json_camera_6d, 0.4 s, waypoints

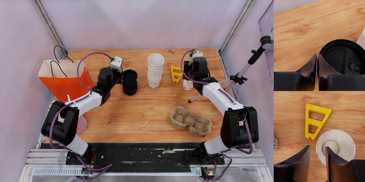R 288 -107 975, -2 -45 89, 100 -4 0, 26. L -83 -108 975, 39 -63 67, 92 33 -22, 3. Camera 945, -2 -52 -85
{"right": {"position": [0.288, -0.107, 0.975], "rotation": [-0.032, -0.891, -0.453, 0.999, -0.038, 0.004], "gripper": 0.026}, "left": {"position": [-0.083, -0.108, 0.975], "rotation": [0.081, -0.698, -0.712, 0.916, 0.334, -0.223], "gripper": 0.003}}

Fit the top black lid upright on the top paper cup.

{"right": {"position": [0.287, -0.112, 0.967], "rotation": [-0.032, -0.889, -0.457, 0.999, -0.038, 0.004], "gripper": 0.026}, "left": {"position": [-0.083, -0.108, 0.975], "rotation": [0.080, -0.697, -0.713, 0.916, 0.334, -0.223], "gripper": 0.000}}
